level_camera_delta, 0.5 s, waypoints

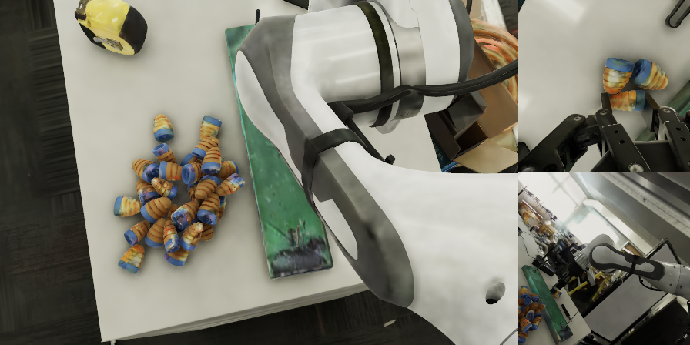R 90 683 287, 0 100 -1, -67 -1 -74, 34. Camera 700, 0 97 26, 100 0 0

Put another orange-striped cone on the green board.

R487451487501480500470
